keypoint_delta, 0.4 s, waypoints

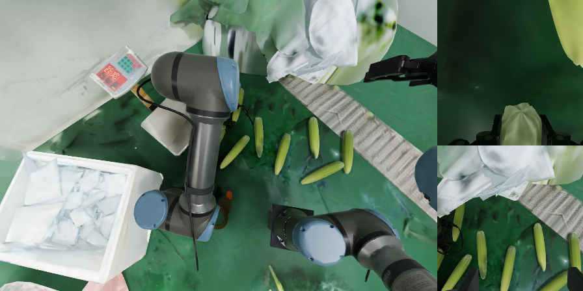R 348 331 247, 6 88 48, 99 2 -15, 88. L -47 974 413, -20 90 -39, 89 0 -46, 39. Camera 1003, -7 95 30, 100 8 0

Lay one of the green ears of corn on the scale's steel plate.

L503495498530501486470501516
